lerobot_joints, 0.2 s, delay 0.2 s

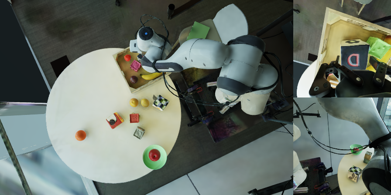R joints -35 26 -14 -118 12 142 -76, 389 -448 77, 1 1 -100, -34 94 0, 88. Camera 526 -136 1250, -2 -6 -100, -91 42 0
{"j1.pos": -35.3, "j2.pos": 25.5, "j3.pos": -14.4, "j4.pos": -117.6, "j5.pos": 12.2, "j6.pos": 142.1, "j7.pos": -76.0, "grip.pos": 100}

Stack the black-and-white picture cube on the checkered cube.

{"j1.pos": -35.2, "j2.pos": 26.5, "j3.pos": -14.4, "j4.pos": -117.6, "j5.pos": 12.1, "j6.pos": 143.0, "j7.pos": -76.2, "grip.pos": 54}
